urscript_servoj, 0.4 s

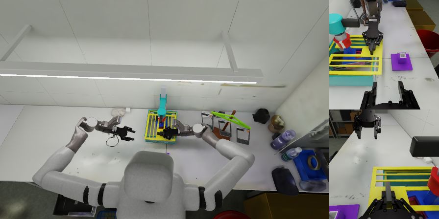R joints 72 49 -101 -84 63 -14 42, 432 -19 134, 4 94 -34, 100 -4 0, 10. L joints -46 71 53 -99 -48 8 -69, 379 160 202, -2 -87 -50, -100 1 2, 45. Camera -126 -46 1235, 57 1 -82, 3 -100 1
servoj([1.2556, 0.8474, -1.7702, -1.4649, 1.0980, -0.2360, 0.7377]) # right
rq_move(219) # right
servoj([-0.7982, 1.2355, 0.9226, -1.7219, -0.8326, 0.1461, -1.1960]) # left
rq_move(91) # left

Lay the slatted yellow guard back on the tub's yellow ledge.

servoj([1.2458, 0.7941, -1.7335, -1.3638, 1.1063, -0.2349, 0.7909]) # right
rq_move(255) # right
servoj([-0.8169, 1.2417, 0.9422, -1.7218, -0.8362, 0.1443, -1.1923]) # left
rq_move(90) # left
